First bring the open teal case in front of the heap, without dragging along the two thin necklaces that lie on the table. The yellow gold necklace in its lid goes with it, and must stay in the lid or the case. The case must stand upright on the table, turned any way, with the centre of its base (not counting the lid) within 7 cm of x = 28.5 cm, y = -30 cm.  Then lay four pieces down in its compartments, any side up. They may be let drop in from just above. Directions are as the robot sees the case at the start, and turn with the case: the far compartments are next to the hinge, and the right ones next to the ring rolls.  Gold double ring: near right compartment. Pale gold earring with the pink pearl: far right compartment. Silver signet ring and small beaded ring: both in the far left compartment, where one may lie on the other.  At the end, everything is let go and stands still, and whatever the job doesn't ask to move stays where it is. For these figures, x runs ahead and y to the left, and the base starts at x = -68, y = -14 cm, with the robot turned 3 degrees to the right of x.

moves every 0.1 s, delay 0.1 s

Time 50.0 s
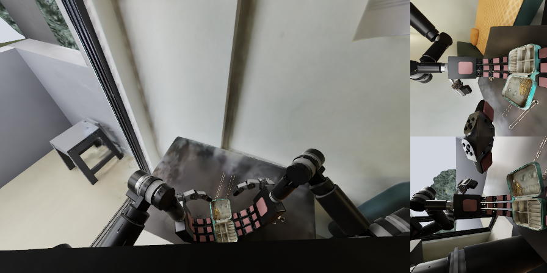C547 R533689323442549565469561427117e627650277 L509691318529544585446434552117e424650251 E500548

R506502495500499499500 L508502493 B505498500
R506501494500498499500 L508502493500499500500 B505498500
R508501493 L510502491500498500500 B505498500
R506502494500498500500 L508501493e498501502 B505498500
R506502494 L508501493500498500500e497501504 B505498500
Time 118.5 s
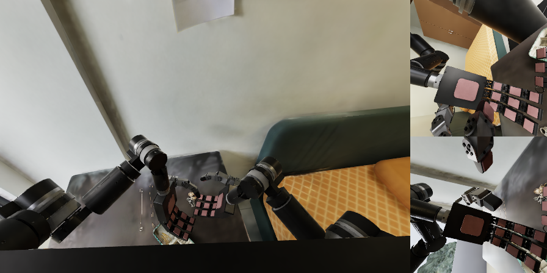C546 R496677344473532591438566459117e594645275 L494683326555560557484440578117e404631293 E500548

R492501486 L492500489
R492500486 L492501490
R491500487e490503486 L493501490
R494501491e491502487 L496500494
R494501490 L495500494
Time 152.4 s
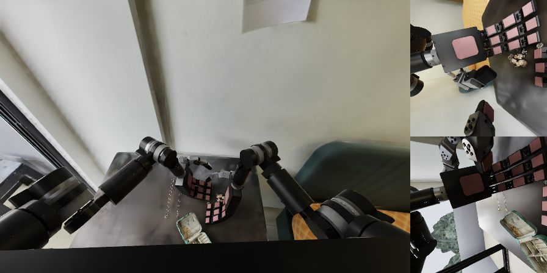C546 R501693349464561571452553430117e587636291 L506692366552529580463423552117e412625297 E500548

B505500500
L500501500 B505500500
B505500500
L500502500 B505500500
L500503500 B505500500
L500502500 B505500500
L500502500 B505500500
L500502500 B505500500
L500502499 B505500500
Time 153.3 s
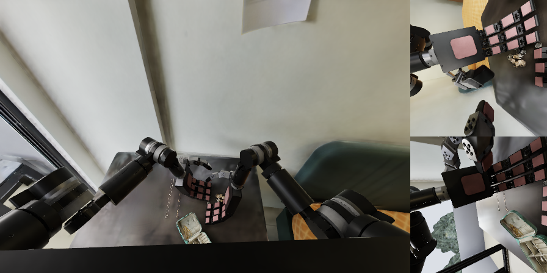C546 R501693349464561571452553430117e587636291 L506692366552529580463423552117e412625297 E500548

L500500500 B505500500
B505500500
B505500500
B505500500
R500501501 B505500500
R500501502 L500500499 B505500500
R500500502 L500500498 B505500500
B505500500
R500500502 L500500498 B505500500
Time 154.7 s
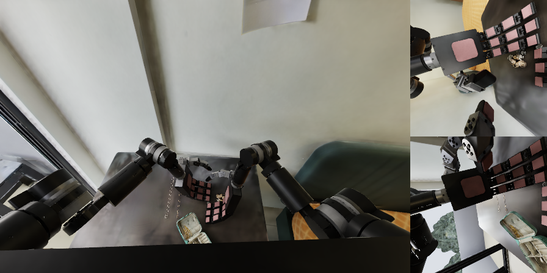C546 R501693350464561570453553429117e586636292 L506692365552529581462423552117e411626296 E500548

B505500500
B505500500
L500500499 B505500500
R500498502 L500499499 B505500500
R500493502 L500494498 B505500500
R501490501 L500490498 B505500500
R500487500 L500487498 B505500500
R499485499 L499485497 B505500500
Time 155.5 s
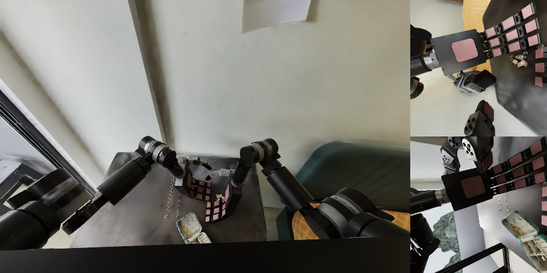C546 R501690349463561570453552429117e586635292 L506689365552529581462423552117e410626297 E500548

R498483497 L498484495 B505500500
R498482496 L498483493 B505500500
R498486497 L498487494 B505500500
R499490498 L498491495 B505500500
R499495499 L499496497 B505500500
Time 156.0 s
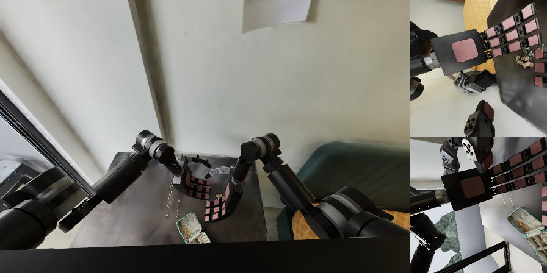C546 R500682347464561570453553429117e586635292 L505681363552529581462423552117e407626298 E500548

B505500500
B505500500
B505500500
B505500500
B505500500
B505500500
B505500500
R499499497 L499499494 B505500500
R498498493 L497498490 B505500500
R496497491 L496498488 B505500500
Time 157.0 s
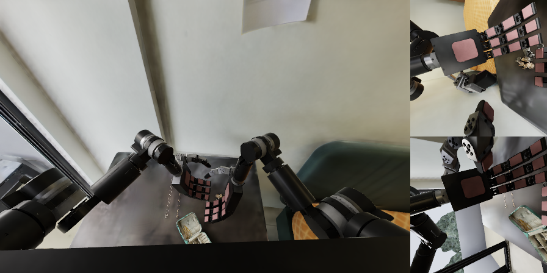C546 R499681346463561570453552429117e586635292 L504680361552529581462423552117e406626297 E500548

R495497490 L495498486 B505500500
R495497489 L495498486 B505500500
R496497489 L495498486 B505501500
R498498493 L497499490 B505501500
R497498493 L497500490 B505500500
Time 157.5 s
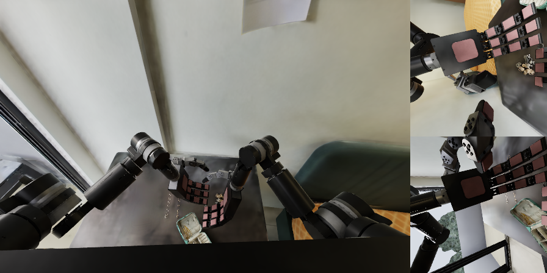C546 R497679340463561570453552429117e585637289 L502678355551529581462423551117e402630295 E500548

R496498490 L496499487 B505500500
R495498488 L495498486 B505500500
R495497489 L495498486 B505500500
R496497490e502502499 L495498486 B505500500
R496498489e503502499 L495499486 B505500500
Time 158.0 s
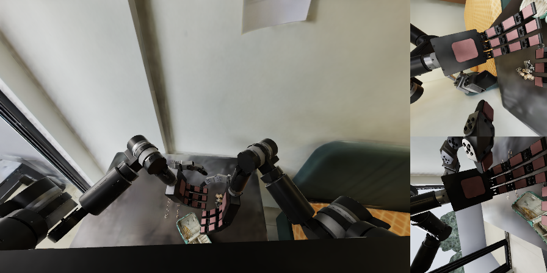C546 R495678334463561570453552429117e584638286 L500677349551529581462423551117e398632293 E500548

R496499489 L495499486 B505500500
R495499488 L495499485 B505501500
R495498488 L495499485 B505500500
R496498489 L495500487 B505500500
R496499490 L496500487 B505501500
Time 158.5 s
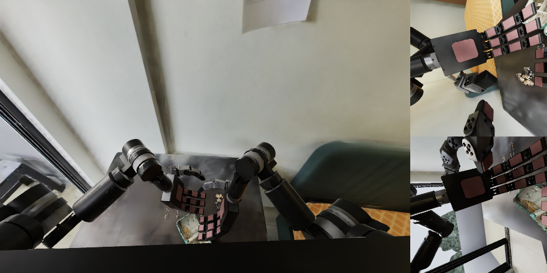C546 R492677327463561570453552429117e583640283 L497676342551529581462423551117e395635290 E500548

R495500489 L495501486 B505501500
R495501488 L495501485e496509489 B505500500
R495501488 L495501485e497509488 B505500500
R495500489e501502497 L495501486 B505500500
R495501489e501502497 L495502486 B505500500
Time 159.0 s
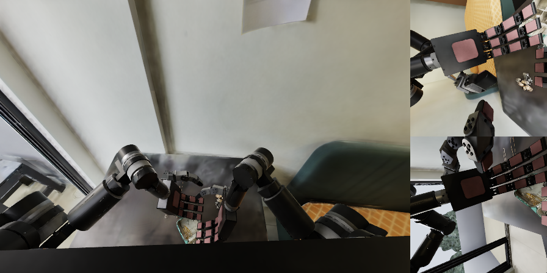C546 R490677320464561570453552429117e582641279 L495676336551529581462423551117e393639286 E500548

R496502489 L495503486 B505500500
R496503488 L495504485 B505501500
R495503488 L495504485 B505500500
R495503489 L495503486 B505500500
R496503489 L495504486 B505500500
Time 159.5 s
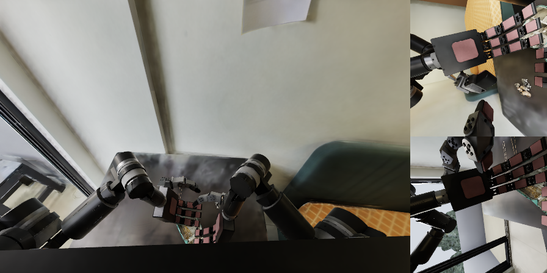C546 R488678313463561570453553429117e582643276 L493677329551529581462423551117e390642282 E500548

R496503489 L495505486 B505501500
R495503490 L496505487 B505501500
R496503491 L496504488 B505500500
R497503491 L496503488 B505500500
R497503493 L497503490 B505501500
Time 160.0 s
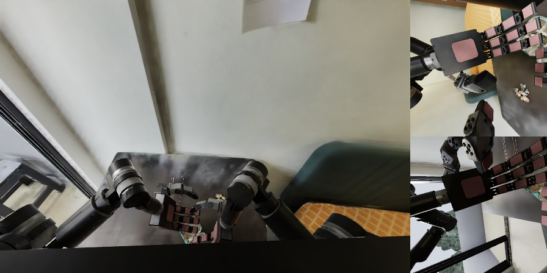C546 R486680307463561570453553429117e580644272 L491678323551529581462423551117e387644278 E500548

R497503494 L497503491 B505501500
R497502494e495502489 L497503491 B505501500
R498502495e495502489 L497503492 B505500500
R498502495 L498503492 B505500500
R498502496 L498503493 B505501500
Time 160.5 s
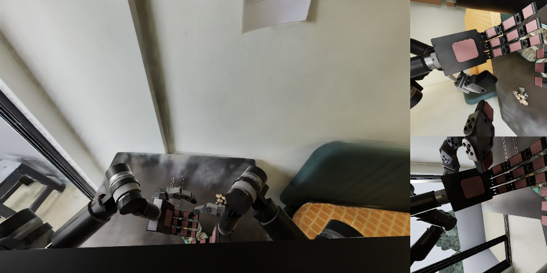C546 R484681304463561570453553429117e579645268 L489680319551529581462423551117e385645275 E500548

R498501496 L498502493 B505501500
R499501497 L498502494 B505501500
R499501498 L498502495 B505500500
R499501498 L499502495
R499501498 L499502495 B505501500
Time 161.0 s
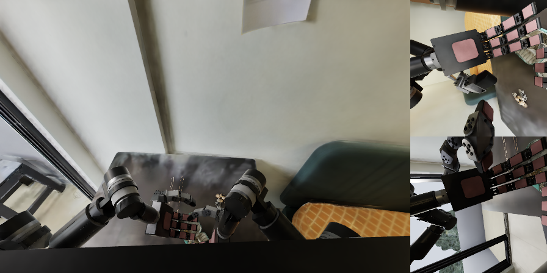C546 R483681301463561570453553429117e579646266 L489680317552529581462423551117e384646274 E500548

R499501498 L499502495 B505501500
R499501499 L499502496 B505500500
R500501500e497501494 L499501496 B505501500
R500501499e497501493 L499501496e501503494 B505501500
L499501496
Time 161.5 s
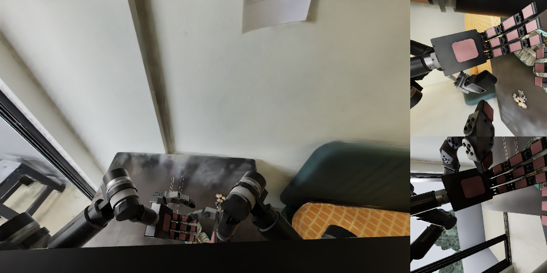C546 R483682300463561570453553429117e578646264 L488681316551529581462423551117e384647273 E500548

R499501499 L499501496
L499502496 B505500500
R500501499 L499502496
R500501499 L499501496 B505501500
R499500499 L499501496 B505501500
